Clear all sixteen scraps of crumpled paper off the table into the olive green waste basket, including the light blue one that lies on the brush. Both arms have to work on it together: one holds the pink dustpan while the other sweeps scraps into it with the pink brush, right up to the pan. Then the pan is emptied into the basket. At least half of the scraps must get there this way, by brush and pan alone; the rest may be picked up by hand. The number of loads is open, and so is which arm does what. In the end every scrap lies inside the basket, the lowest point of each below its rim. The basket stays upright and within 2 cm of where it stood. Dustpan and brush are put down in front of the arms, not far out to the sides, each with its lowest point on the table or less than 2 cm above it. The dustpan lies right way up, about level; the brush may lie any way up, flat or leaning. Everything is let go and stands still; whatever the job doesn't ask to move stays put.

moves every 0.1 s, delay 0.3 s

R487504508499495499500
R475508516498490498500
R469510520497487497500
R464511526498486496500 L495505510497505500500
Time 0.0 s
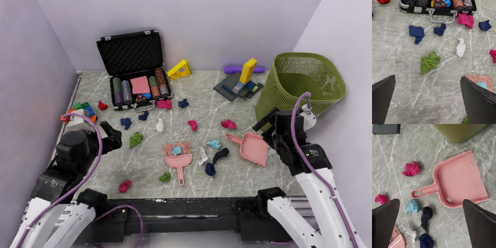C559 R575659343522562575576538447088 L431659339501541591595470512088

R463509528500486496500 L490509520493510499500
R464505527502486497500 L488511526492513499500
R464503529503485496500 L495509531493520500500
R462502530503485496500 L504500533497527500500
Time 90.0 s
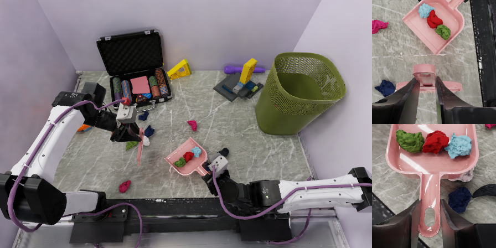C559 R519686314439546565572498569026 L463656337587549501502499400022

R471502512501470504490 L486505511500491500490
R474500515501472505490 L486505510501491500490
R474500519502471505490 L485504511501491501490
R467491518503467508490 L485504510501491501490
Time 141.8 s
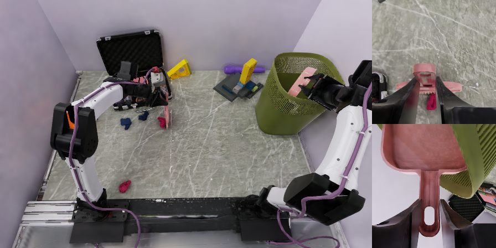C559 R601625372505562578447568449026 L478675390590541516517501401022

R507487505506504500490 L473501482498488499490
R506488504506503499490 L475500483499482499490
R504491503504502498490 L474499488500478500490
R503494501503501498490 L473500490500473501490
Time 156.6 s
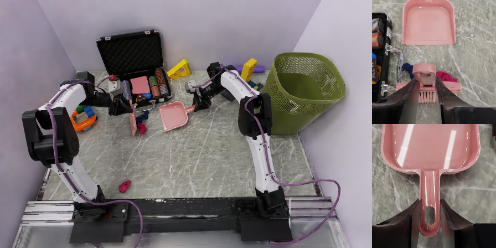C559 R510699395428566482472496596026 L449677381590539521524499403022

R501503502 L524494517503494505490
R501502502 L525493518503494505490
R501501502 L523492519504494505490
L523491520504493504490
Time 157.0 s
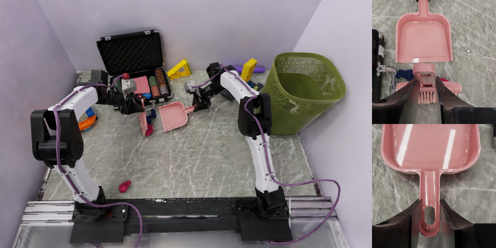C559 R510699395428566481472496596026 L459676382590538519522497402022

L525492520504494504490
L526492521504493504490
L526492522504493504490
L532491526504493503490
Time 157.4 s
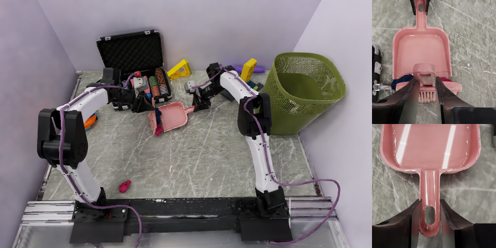C559 R510700396428566481472496596026 L471676384590539518521496402022

L538489529505494502490
L533489529505494502490
L509479523505494502490
L485469518505493502490
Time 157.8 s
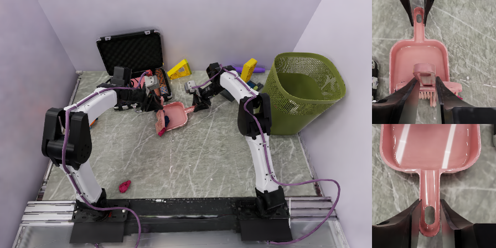C559 R510700396428567482472496596026 L481675386589541518521496402022

L469460514505493501490
L471464511505494501490
L464464505507495501490
L461462499509498501490
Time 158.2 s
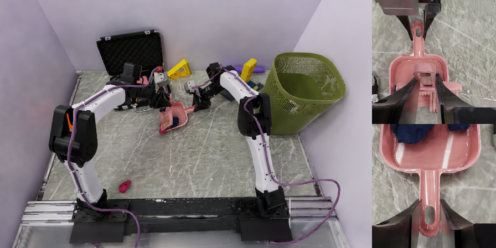C559 R510700396428567482472496596026 L484673388589542518522494403022

L459462497509499500490
L455465495509499500490
L454469494509500500490
L458473492509500500490
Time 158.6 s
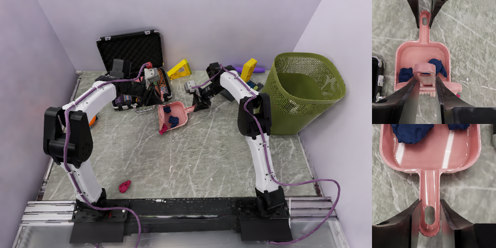C559 R510700396428567482472496596026 L475670388588543520526492404022

L470475494509501500490
L477471495509501501490
L483467496509502501490
L483464498509501501490
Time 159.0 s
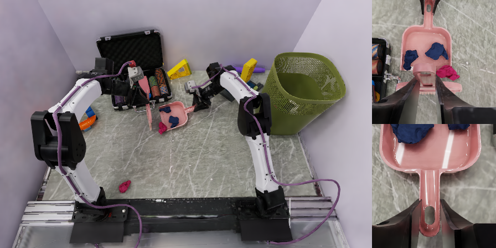C559 R510700396428567482472496596026 L462667386588543522528493404022

L484465498508501500490
L483470498507500500490
L486473498506500501490
L488475498506500501490
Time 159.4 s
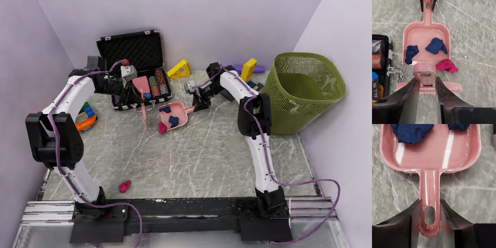C559 R510700396428567482472496596026 L458663384588542521526494404022

L489477499506500501490
L488478499506499501490
L489479500506499500490
L491481501506499500490
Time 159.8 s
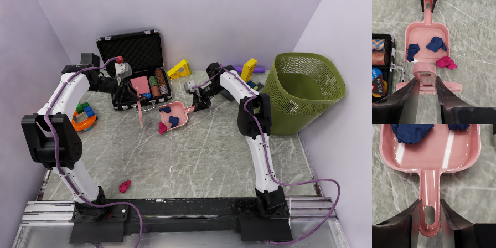C559 R510700396428567482472496596026 L455659383588542521525495403022

L493482502506499500490
L494482503506499501490
L495483503506499501490
L495484503506499501490
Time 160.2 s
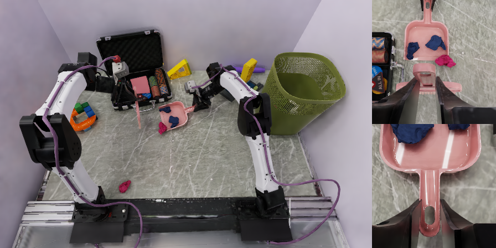C559 R510700396428567482472496596026 L453658382588542521526495404022

L496489501505499501490
L498493500503500501490
L499496500
hold
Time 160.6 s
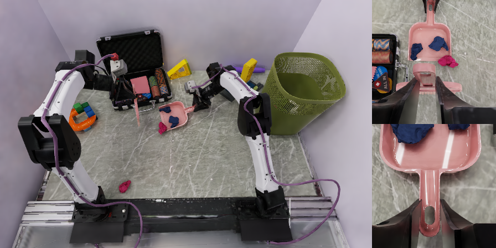C559 R510700396428567482472496596026 L452655383588542523526498404022

L500502500
L500503500
L500503500
L500503500
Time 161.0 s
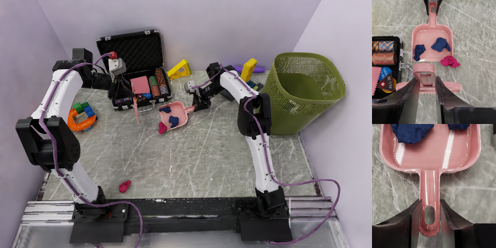C559 R510700396428567482472496596026 L452653383588541524526501403022

L500503500
L500503500
L500503500
L500503500
L500502500
L500503500
L500503500
L500502500
L500502500
L500502500
L500502500
L500502500
R503493501500500501490 L503504498499501500490
R507485502499500502490 L505505495499503500490
R511475501499501505490 L507507493499504500490
R513467499498501507490 L509508491499505500490
R514476489497503507490 L511509490499506500490
R511478482498504506490 L513509489499507499490
R507479476500505505490 L512509489499507499490
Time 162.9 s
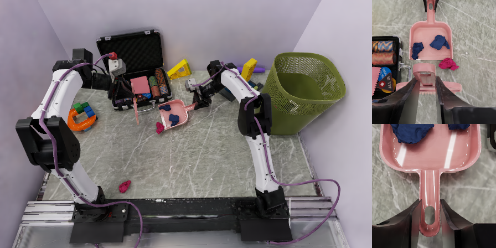C559 R511697397427567482471494596026 L452654382588542523525501403022

R503475478503506505490 L511509489499507499490
R502476483505507505490 L511509489498506499490
R504481484505507505490 L512509490498506498490
R508487484503508505490 L512509490497506498490
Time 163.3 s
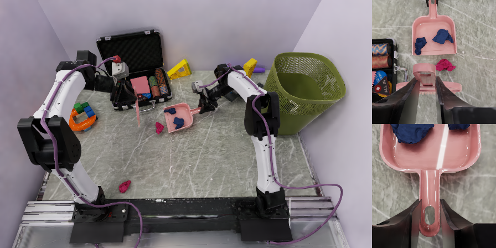C559 R517696390426565481475500597026 L454655380589542519520502402022

R511491484503508504490 L511508491498506498490
R513492485503509504490 L510507491498505498490
R515491486503509504490 L510508492497505498490
R516491486504509503490 L510508492497504498490
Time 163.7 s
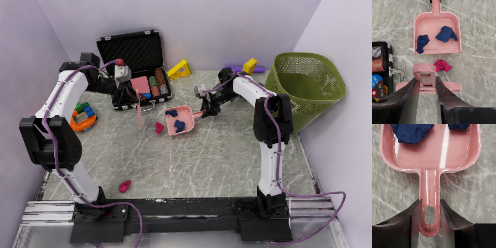C559 R519693382425564486480498598026 L456656378589543515516503401022

R516492486504508503490 L510508493497504497490
R511500492503506502490 L509508494497504497490
R506507499503504501490 L508507494497504497490
R503511504503503499490 L508507495497504497490
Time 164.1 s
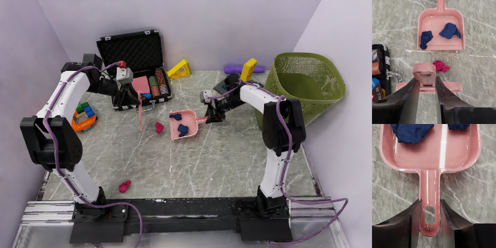C559 R524694376423563491487498599026 L458657376589543512512503401022

R503515503502503497490 L509507495497503497490
R504514502501503496490 L509507495497503497490
R505514502500502495490 L509507495497503497490
R504512501500502495490 L512515496498503497490
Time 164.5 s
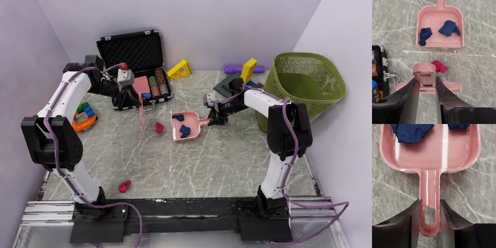C559 R526695374423563495490495599026 L459658375589544510510503401022

R504513500499502495490 L516523496498504497490
R503513500499501495490 L519532497498503497490
R503513499499501495490 L520533500500502497490
R502513499499501496490 L522532504500501497490
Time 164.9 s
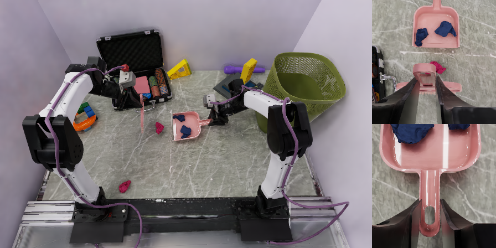C559 R527696375424565497491494599026 L460661374590544508509502400022

R502512498499501496490 L525528507
R501511498499501496490 L535516509502500497490
R501512498498501496490 L543509509
R500511497498501497490 L538503508
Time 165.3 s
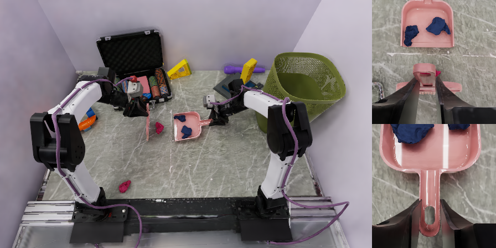C559 R528697375425567498491494599026 L466672372590543505505500400022

R500511497498501497490 L536499510
R500509498 L532498511501496500490
R501507498 L533499510500496501490
R501504499 L534500508500497501490
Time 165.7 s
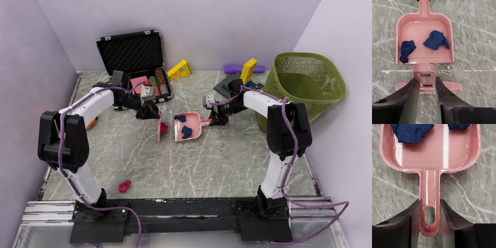C559 R528698375426568498491494599026 L477675372591541502502500400022

R501502500 L535500508500497501490
R501502500 L535501511500496501490
L539500513500496501490
L544499514500496501490
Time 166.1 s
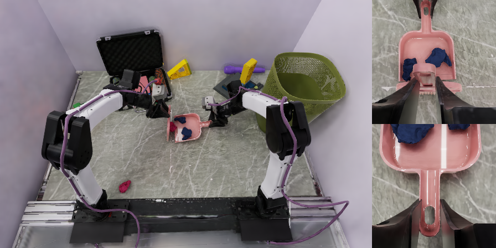C559 R528699375427569497492496600026 L487673373592540502502500400022

L538496516502495501490
L515484515503495500490
L492474514503495500490
L476465513503495500490
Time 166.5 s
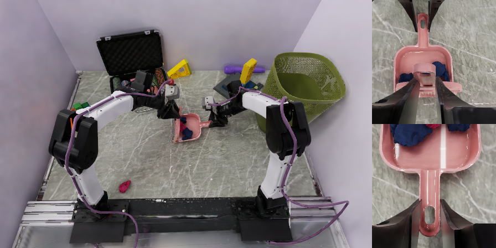C559 R528700375427569497492496600026 L499674372591541501502498400022

L476467511503496500490
L469468505504498499490
L465470499504500499490
L463472497504501498490
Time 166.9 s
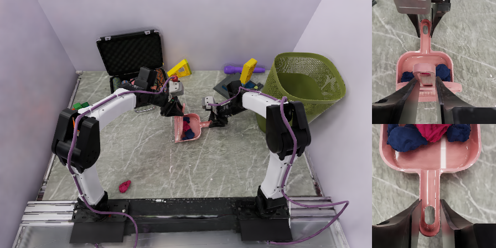C559 R528700375427569497492496600026 L497670375590543504506496400022

L458474497504502498490
L459477495505503497490
L463479493504504497490
L475482492504504497490
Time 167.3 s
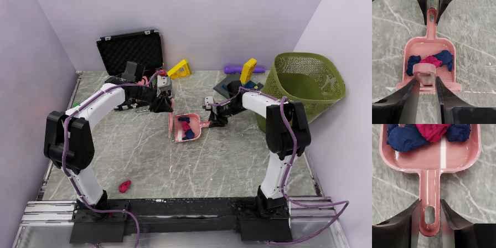C559 R528700375427569497492496600026 L486666376590544506509497400022

L482476492504504497490
L488473492504504497490
L488471494504503497490
L490472495504502496490
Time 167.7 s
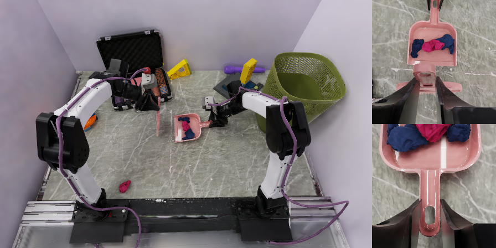C559 R528700375427569497492496600026 L474665376589545507509497400022

L490476495503502496490
L492479495502502497490
L494478496503502497490
L495479497502502497490
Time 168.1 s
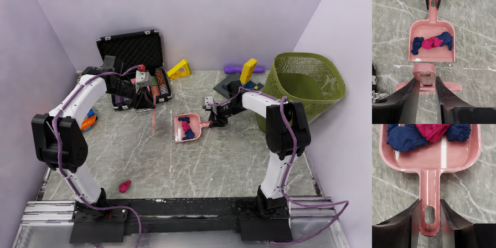C559 R528700375427569497492496600026 L471661375589544506507498400022

L494482497501501497490
L495484497501501496490
L497488498501501496490
L500491498501501497490
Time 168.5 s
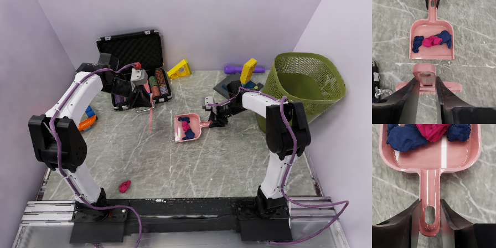C559 R528700375428569497492495600026 L469658374589544506506500400022

L501491499501501497490
L502491499501501497490
L502490500501501497490
L502491500501501497490
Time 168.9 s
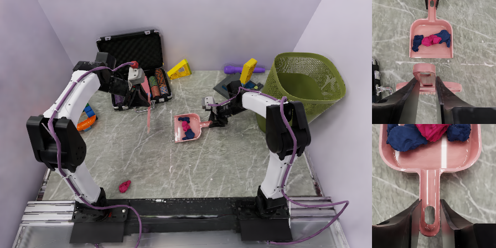C559 R528700375428569497492495600026 L468656374590544506506499400022

L501493500
L500498500
hold
hold
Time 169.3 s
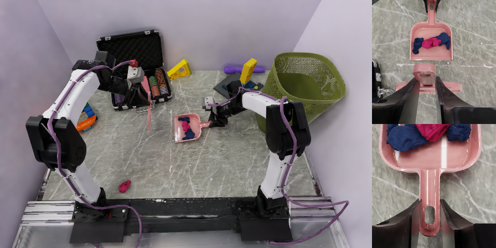C559 R528700375428569497492495600026 L468654374590542505506500400022

hold
hold
hold
R499485499500500502490
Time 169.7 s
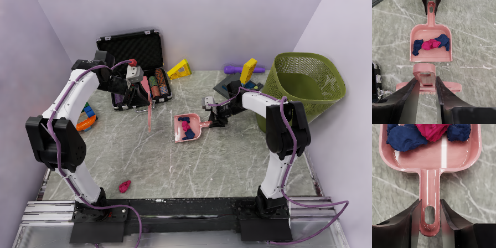C559 R528700375428569497492495600026 L468654374591541505505500400022

R499470499
R498461499500500504490
R500446501501502506490
R502434502502504509490
R504426503504506510490
R511424502504511510490
R516427499503514510490
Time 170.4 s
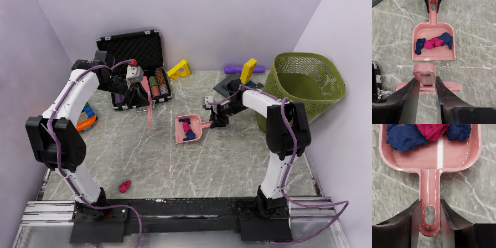C559 R529696372429570494492500600026 L468654374591541505505500400022

R519431496501517510490
R520433495500518509490 L503504501500500506490
R520436494499519508490 L506506501500501511490
R519439493499518508490 L509509501499501516490
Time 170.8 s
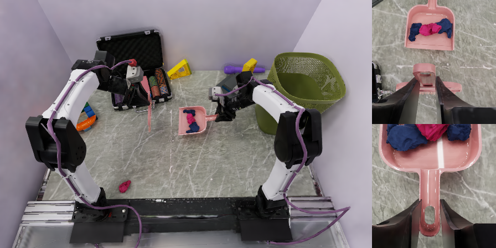C559 R534683373428569503501496600026 L468654374591541505505500400022

R520437495500519507490 L510515500498502520490
R520435496501519507490 L509520498497501523490
R520435497502519506490 L505522497496500523490
R519435496502520506490 L502524497496499525490
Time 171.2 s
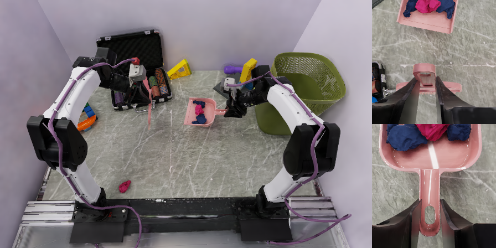C559 R543669371428568516521499598026 L471653375588548504503504400022

R519435496502520506490 L501524497497498525490
R517438495501519506490 L501524498497498524490
R517437496502519506490 L500526497497498525490
R517437495502520506490 L499526499498498526490
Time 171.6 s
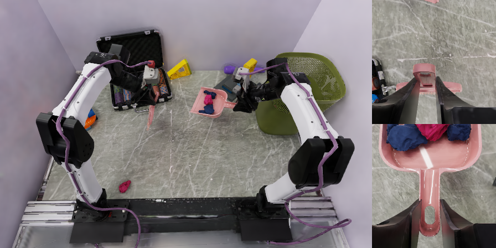C559 R550656371432568529539500592026 L474657374578563501499503400022

R515441494502519505490 L498525499499498525490
R517440494503520505490 L497527498499498526490
R519439494503522506490 L496528498500498528490
R516447494503519506490 L494524499500498524490
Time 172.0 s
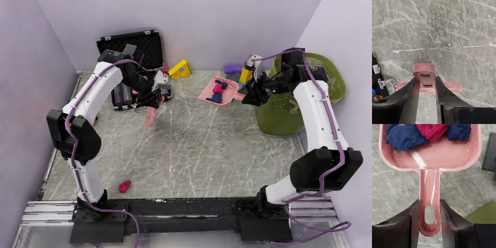C559 R555646371437568538553501585026 L477662374567574499497501400022

R519447494503521506490 L493528499501499526490
R521448494503523506490 L491530498502499529490
R526448495503526506490 L490534499503499532490
R529450497504527506490 L491537498503500534490
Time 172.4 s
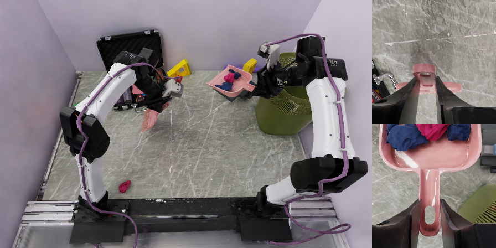C559 R561634371445568549568502573026 L479668373552586497494500400022

R532460498502528506490 L487539498504499534490
R533467500501528506490 L483538500505499535490
R535474502502528507490 L479538500506499535490
R537477503503529506490 L476540499506500535490
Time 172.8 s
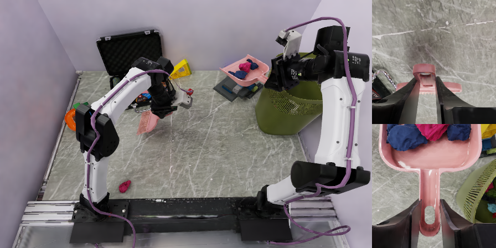C559 R570622369459567562585503553026 L480680371527596495490497401022

R539481504504529506490 L474544498506500536490
R540482507506528505490 L473546499507500536490
R543483510508528505490 L476544501508500531490
R544485514509528504490 L479541503508500527490
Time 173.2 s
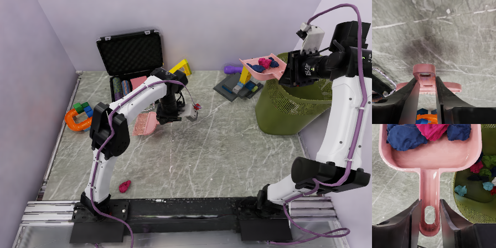C559 R582620369475569568596508527026 L478691369500600496488496401022

R546487519510528504490 L482536504508500521490
R546489522510528504490 L486533506508500518490
R533486520510536520490 L488527505507500514490
R520484517511543537490 L490522504506500511490
